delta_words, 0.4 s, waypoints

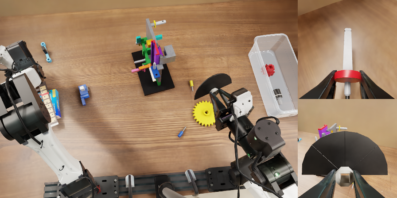R 192 651 274, -42 15 89, 90 0 43, 25. L -517 823 453, -71 59 37, 47 1 88, 31. Camera 891, -1 93 37, 100 1 0

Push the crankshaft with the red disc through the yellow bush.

R right 0 close 25 L right 97 up 39 away 9 tipnear 2 cw 33 tipleft 4 close 31
